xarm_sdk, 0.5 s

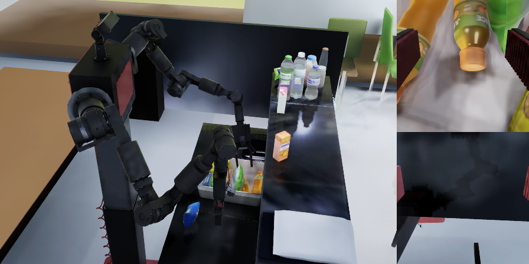R 449 -440 379, 1 1 -100, -4 -100 -1, 86. L 547 201 104, 16 -68 -71, -98 -17 -5, 65. Camera 488 -1562 1513, -8 82 -56, 99 10 0
right.set_servo_cartesian([448.6, -439.8, 379.5, -179.6, -0.3, -2.3])
right.set_gripper_position(850)
left.set_servo_cartesian([547.0, 200.6, 103.8, -176.0, -44.3, -82.8])
left.set_gripper_position(645)

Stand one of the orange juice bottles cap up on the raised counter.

right.set_servo_cartesian([448.5, -439.5, 379.4, -179.6, -0.3, -2.2])
left.set_servo_cartesian([550.4, 183.3, 91.7, -176.0, -44.4, -83.2])
left.set_gripper_position(420)
